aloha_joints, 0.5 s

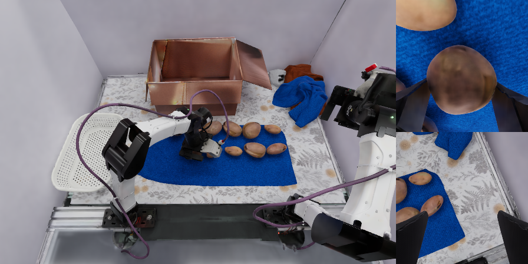R joints -23 64 83 -62 -1 0, 246 -410 308, 69 -28 -67, -39 -92 -1, 84. L joints -42 112 79 -54 10 70, 270 68 35, -8 -17 -98, -93 38 1, 71. Camera -126 23 852, 51 2 -86, 0 -100 -2
[-0.726, 1.959, 1.381, -0.946, 0.182, 1.229, 0.77, -0.407, 1.111, 1.451, -1.080, -0.014, 0.003, 0.91]

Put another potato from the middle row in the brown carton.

[-0.587, 1.776, 1.601, -1.036, 0.282, 1.074, 0.33, -0.407, 1.111, 1.451, -1.080, -0.014, 0.003, 0.91]
